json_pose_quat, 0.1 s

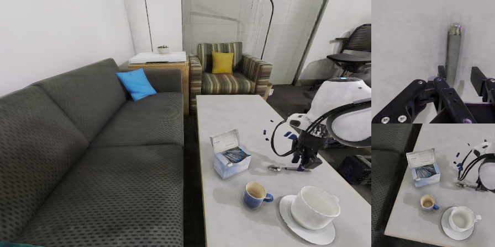R 612 -43 35, -2 -2 -100, -96 27 1, 40. Camera 282 464 511, 83 -13 -55, -17 -99 -2
{"arm": {"position": [0.612, -0.043, 0.035], "rotation": [0.013, 0.605, -0.796, 0.003], "gripper": 0.040}}

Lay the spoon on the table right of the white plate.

{"arm": {"position": [0.617, -0.040, 0.013], "rotation": [0.001, 0.598, -0.802, 0.004]}}
